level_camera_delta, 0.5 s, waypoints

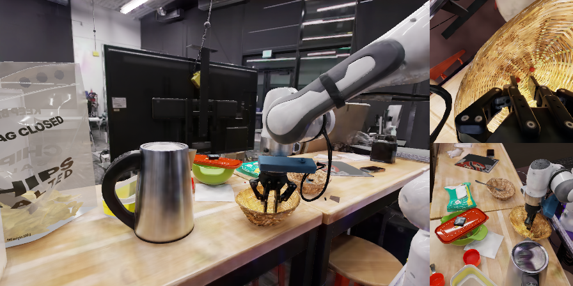R 175 295 596, 0 100 0, -100 0 6, 24. Camera 323, 1 17 99, 100 -4 0

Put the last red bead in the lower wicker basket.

R499440512498503500501
